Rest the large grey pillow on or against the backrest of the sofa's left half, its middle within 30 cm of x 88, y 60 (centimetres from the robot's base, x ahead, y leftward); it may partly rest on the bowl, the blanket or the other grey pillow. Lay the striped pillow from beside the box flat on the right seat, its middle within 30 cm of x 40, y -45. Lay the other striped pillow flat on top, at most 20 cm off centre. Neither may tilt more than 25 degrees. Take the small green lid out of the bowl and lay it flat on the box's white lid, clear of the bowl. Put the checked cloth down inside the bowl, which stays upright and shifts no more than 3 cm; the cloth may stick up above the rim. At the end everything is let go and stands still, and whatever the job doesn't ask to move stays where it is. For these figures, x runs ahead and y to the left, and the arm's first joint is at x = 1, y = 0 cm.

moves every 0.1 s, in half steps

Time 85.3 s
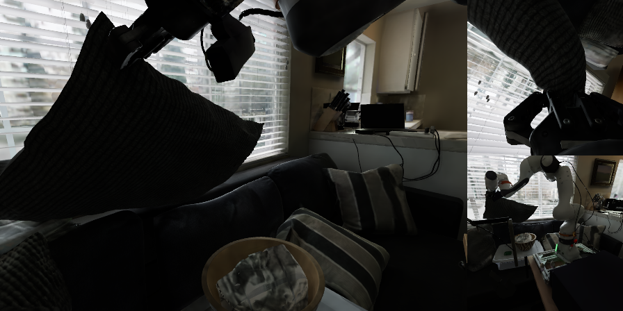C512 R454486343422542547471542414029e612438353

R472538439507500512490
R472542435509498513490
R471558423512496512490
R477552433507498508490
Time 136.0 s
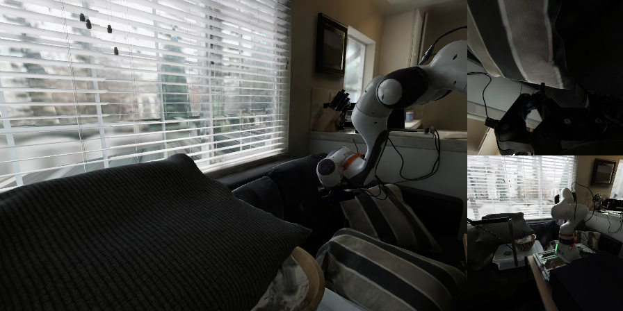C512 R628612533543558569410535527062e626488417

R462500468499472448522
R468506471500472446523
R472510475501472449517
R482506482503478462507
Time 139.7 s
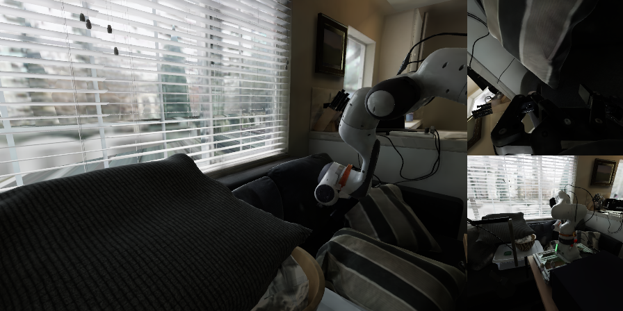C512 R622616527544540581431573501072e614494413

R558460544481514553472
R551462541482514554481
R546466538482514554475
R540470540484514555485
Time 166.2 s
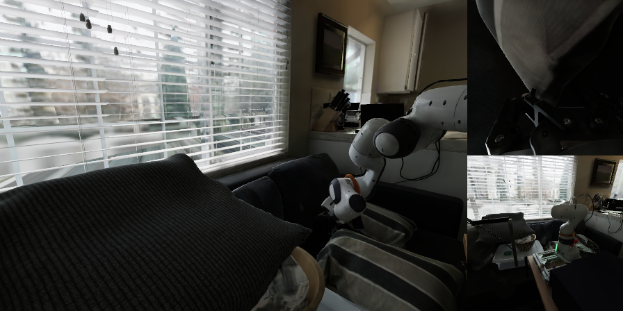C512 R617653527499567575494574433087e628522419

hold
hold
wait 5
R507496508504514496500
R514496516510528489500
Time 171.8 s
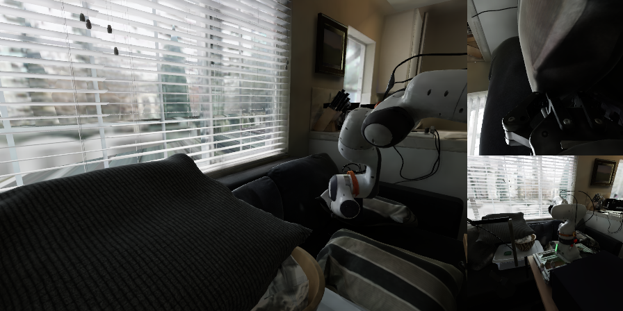C512 R626625533521534592491594467031e611507412

R508338430521488493490
R509360440518490495490
R509346433521488495490
R511332427523488494490
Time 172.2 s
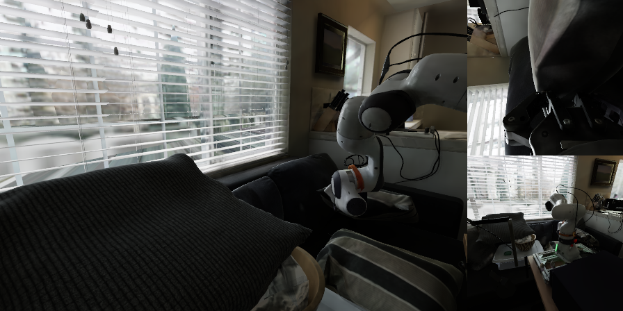C512 R625613529519526595494597475031e605498407

R513360437518490495490
R513352428518488495490
R511384441512490499490
R514406453509492500490
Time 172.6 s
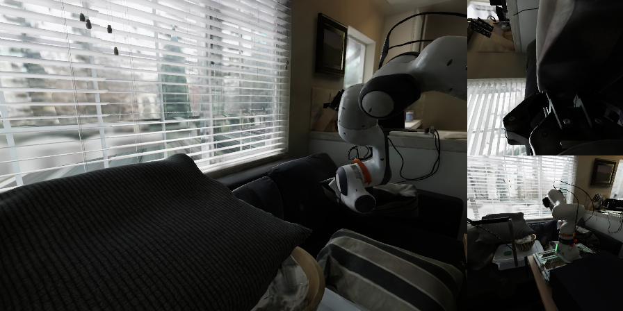C512 R625599523516516597499599484030e600488401

R513430464505496503490
R513444473
R514452476
R513454478
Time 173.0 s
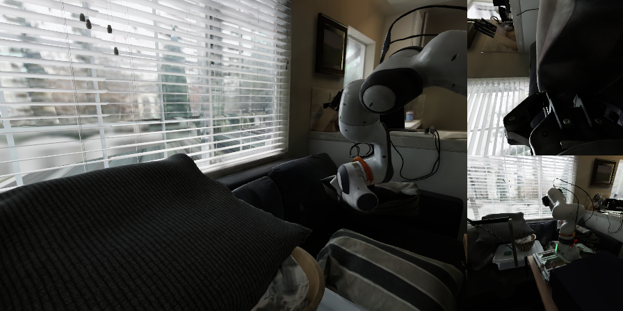C512 R625595521515515598498599485030e600485399

R513458478
R512468479
R514484480
R515500483
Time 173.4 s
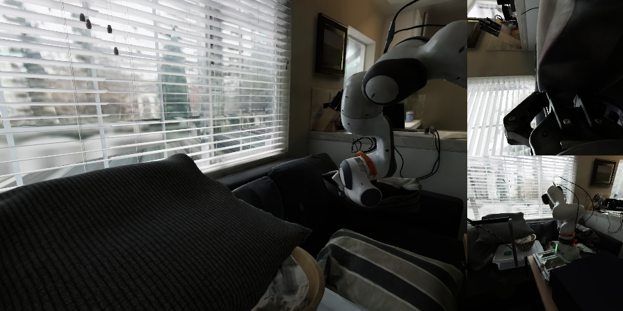C512 R625588520513513598497599487030e600480397

R514510489
R514514494
R512514499
R505510503
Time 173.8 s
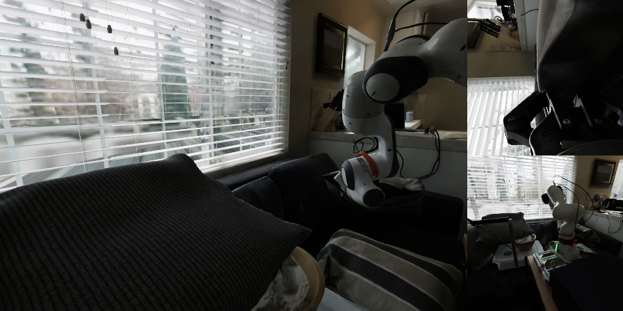C512 R627589518513514598497599487030e600479396

R504508504
R502508505
R502508505
R502508505
R502508505
R502506505
R499504506
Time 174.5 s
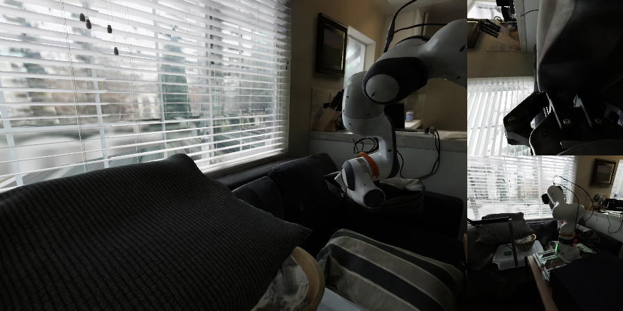C512 R627590518514514598498599486030e600480397

R499504506
R498502504
hold
hold
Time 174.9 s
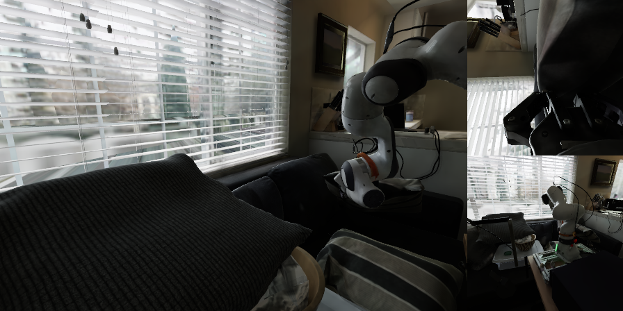C512 R627590519513513598498599487030e600480397

hold
hold
hold
hold
hold
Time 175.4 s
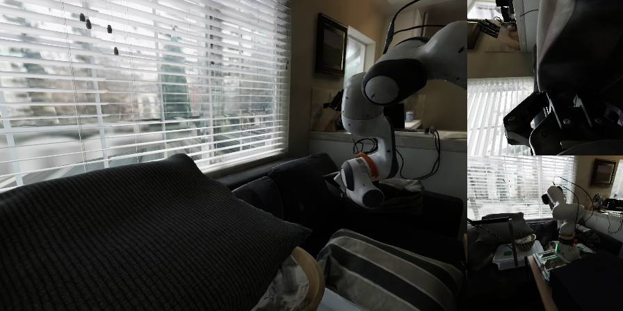C512 R627590519514514598497599486030e600480397

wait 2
R484496474501498498490
R467492450501496498490
R451486427504494497490
R455480429505494498490
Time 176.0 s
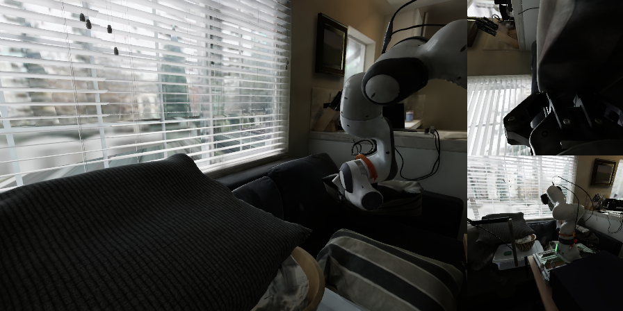C512 R623592515513515598498599485030e598480395

R455470420507492499490
R456466414507492499490
R457462407509492500490
R466462421509494500490
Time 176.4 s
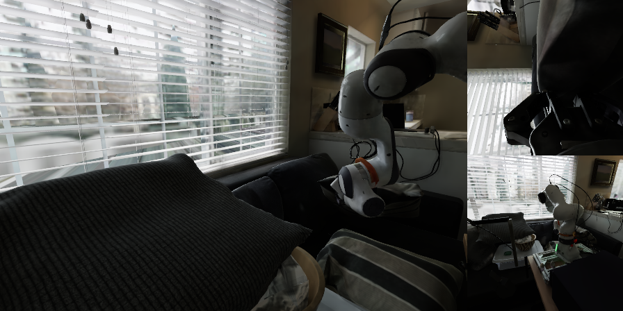C512 R615591505510514599499599486030e594477389

R462462419509494500490
R458460417509492500490
R451458409509492500490
R460460422509492500490
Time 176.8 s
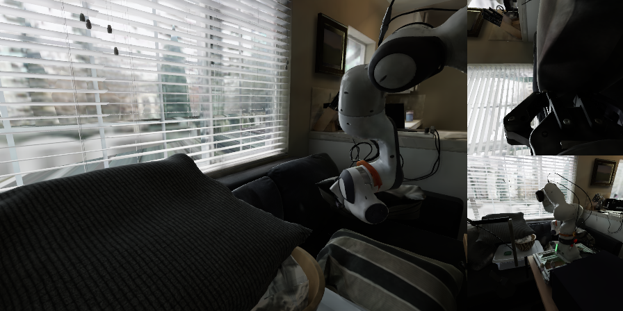C512 R610590496508512599499599488030e592475384

R455458420511492501490
R454458417511490501490
R448456410511490501490
R457458425509490500490
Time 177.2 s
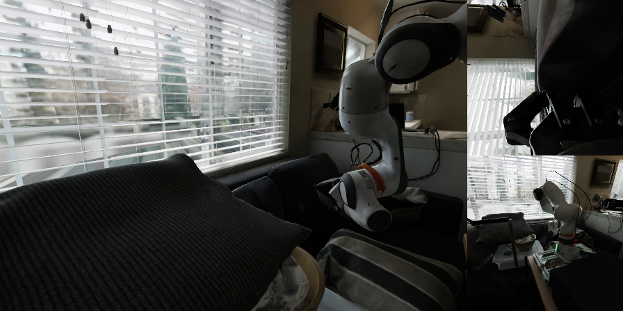C512 R604589486506511599500599489030e590472378

R454456422511490501490
R453456419511490501490
R448456412511490501490
R457458425511490501490
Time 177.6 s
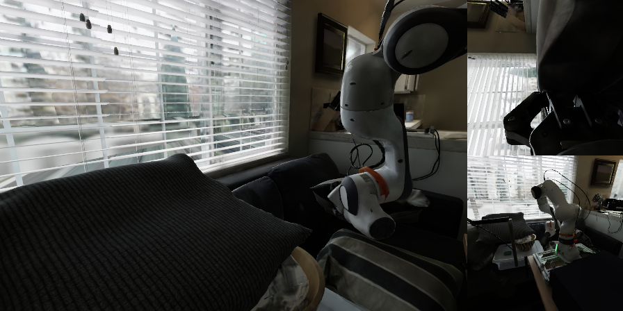C512 R596588474503509600500600491030e588469371

R456458422511490501490
R454456422511488501490
R449456414511488501490
R458456428511490501490
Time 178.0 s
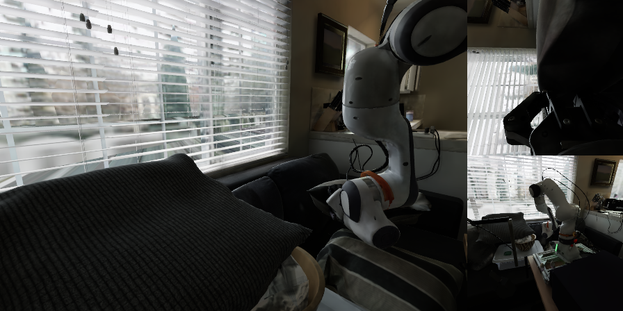C512 R589586464500507600500600493030e587467365

R456458422511490501490
R455462420511488501490
R451464414511488501490
R465466431509490500490
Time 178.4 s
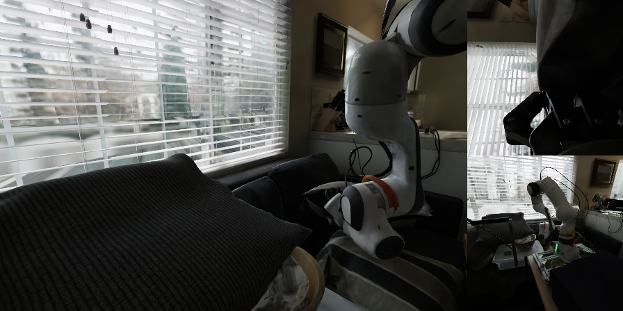C512 R581586454497506600500600494030e586466360

R464472429508490502490
R465478427508490502490
R461484421508490502490
R458498417505490503490e494502468
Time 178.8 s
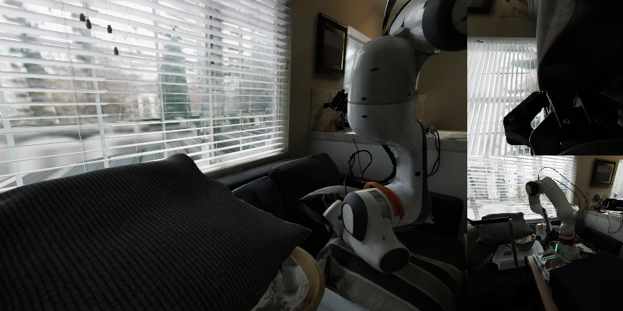C512 R576587446494506600499600494030e586466355

R457512419504490504490e488512470
R459526424502490505490
R460548427496492509490
R461564430494492513490
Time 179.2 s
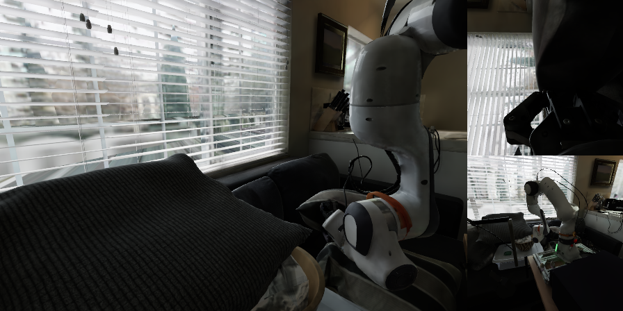C512 R569590435491507599499600493028e584467352

R464572433493492514490
R469576440490494520490
R474576449489494523490
R479572456487496527490
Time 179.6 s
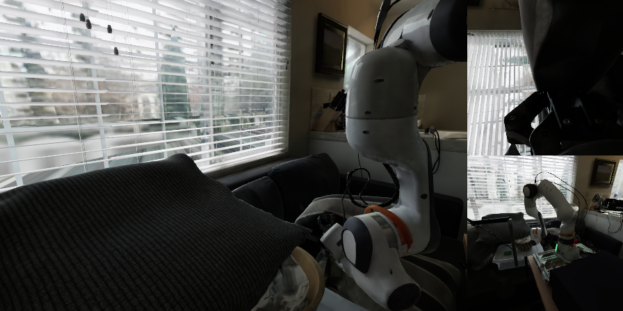C512 R566598429489510599497599489027e582472351

R486562464488496525490
R491558469485498526490
R494556472484500528490
R494554475482500527490
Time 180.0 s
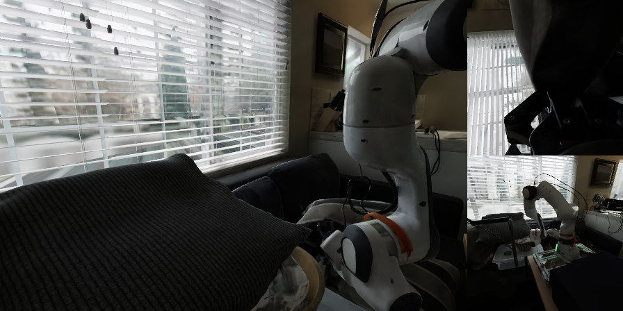C512 R564603426488513599492599486027e580475351

R495552478482500527490
R497552479483500525490
R497552479483500525490
R497554479483500525490
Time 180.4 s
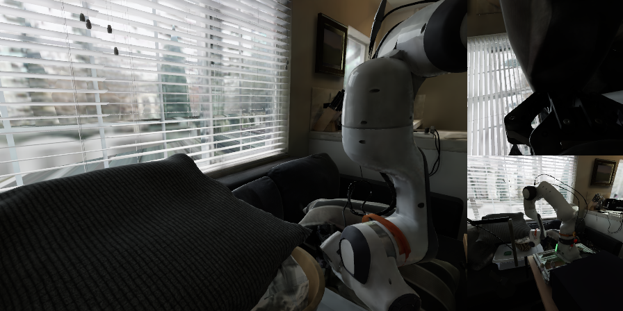C512 R563606425489516598486598483026e580476351

R499550479484500523490
R500546482486498520490
R502542483488498519490
R502540483489498517490
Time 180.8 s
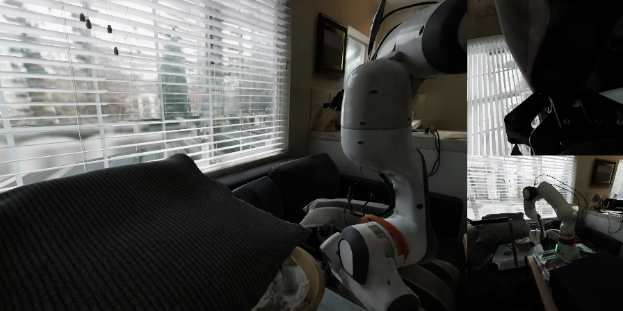C512 R563607425489517598484597481026e580477352

R502538483489498517490
R502538483489498517490
R501534485490498515490
R501530489490498515490
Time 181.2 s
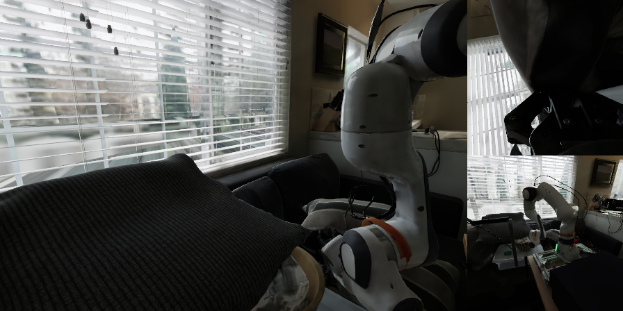C512 R563609423488518598483596480026e579478352

R499522493491500513490
R500518496493500514490
R499516497494500513490
R499514497494500513490
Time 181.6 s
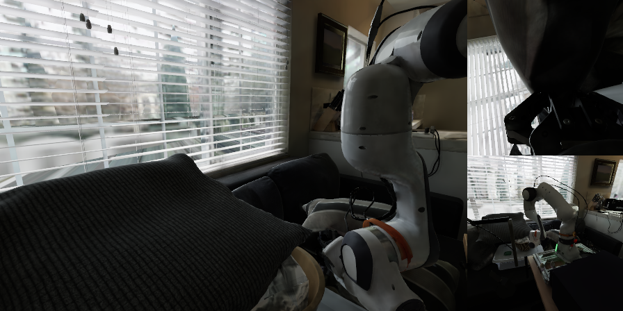C512 R563610423487519597482596479026e579478352

R499514497494500513490
R499514497494500513490
R499514497494500513540
R499514497494500513540
R499512497495500511540
